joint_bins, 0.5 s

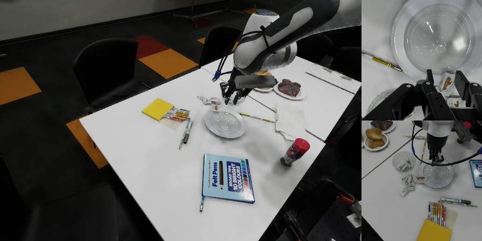R joints 10 31 -14 -114 11 146 15, 618 -39 108, 3 -1 -100, 46 89 1, 35. Camera 256 525 603, 54 -45 -71, -57 -82 9

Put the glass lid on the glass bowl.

131 125 128 124 128 128 132 102
